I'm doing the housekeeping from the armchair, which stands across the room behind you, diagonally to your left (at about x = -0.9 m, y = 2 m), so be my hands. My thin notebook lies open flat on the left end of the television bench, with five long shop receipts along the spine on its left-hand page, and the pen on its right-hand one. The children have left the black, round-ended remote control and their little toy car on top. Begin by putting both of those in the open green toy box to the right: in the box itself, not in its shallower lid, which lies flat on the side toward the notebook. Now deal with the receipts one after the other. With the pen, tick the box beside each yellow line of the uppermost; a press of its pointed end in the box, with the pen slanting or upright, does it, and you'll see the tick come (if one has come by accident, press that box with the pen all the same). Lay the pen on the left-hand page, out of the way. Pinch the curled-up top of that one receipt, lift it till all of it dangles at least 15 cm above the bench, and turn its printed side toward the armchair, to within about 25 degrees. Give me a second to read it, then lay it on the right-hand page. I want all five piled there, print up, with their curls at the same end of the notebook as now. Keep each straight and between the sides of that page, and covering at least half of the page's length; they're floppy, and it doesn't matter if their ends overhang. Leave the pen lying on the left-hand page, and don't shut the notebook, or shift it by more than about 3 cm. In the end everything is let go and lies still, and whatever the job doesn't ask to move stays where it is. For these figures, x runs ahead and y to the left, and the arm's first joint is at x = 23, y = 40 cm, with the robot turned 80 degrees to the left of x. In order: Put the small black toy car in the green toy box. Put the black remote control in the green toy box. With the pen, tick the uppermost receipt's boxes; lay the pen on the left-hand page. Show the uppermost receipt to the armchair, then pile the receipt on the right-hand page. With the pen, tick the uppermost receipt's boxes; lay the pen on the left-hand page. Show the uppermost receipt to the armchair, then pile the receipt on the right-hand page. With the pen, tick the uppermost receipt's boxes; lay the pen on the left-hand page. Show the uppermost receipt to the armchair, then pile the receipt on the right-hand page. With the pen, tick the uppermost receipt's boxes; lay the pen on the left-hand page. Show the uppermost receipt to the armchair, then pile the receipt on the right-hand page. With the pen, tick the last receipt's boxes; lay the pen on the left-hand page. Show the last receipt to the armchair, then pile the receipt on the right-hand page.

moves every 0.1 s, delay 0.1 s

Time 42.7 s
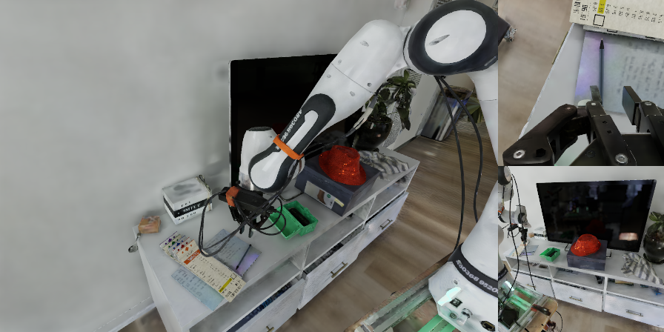C532 R504652393494598482410502543028e583504375

R493550498
R492545499503500502500
R492534501503500502500
R493529503504500501500
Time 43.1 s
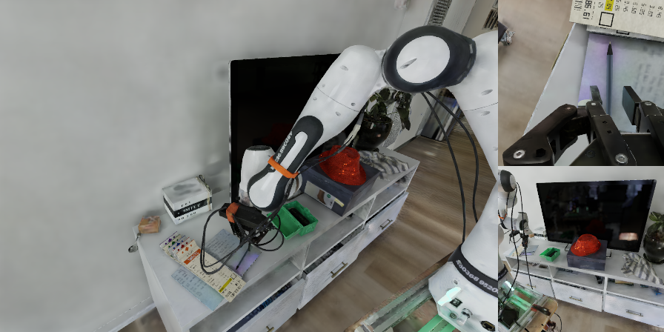C532 R504665391494598481410503543028e578512379

R494524505504500501500
R495520507504500501500
R496519507504500501500
R497517507504499501500
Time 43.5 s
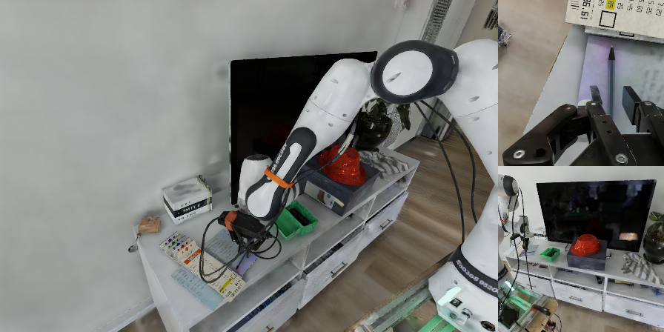C532 R503672390494598480410503544028e575518380

R497516507504499501500
R498512507504499501500
R498511507505499501500
R498511507505499501500
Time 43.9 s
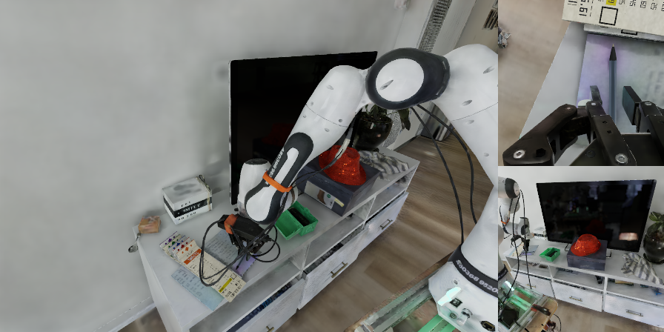C532 R503675390494598480410503544028e574521381

R498512506505499501500
R498512506504499501500
R498509506504499501500
R498507507504499501500
